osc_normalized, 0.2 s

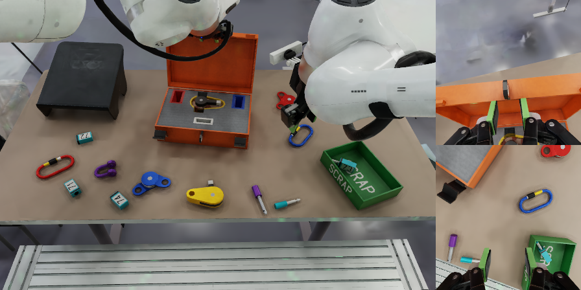R 418 -208 167, 21 -2 -98, 48 -87 12, 46. L 685 10 230, 70 -10 -71, -14 -99 0, 30. Camera -135 12 713, 66 -3 -75, -2 -100 2

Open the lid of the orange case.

[0.000, 0.000, 0.000, 0.000, 0.000, 0.000, -0.15, 0.027, -0.007, -0.006, 0.000, 0.000, 0.000, 0.26]
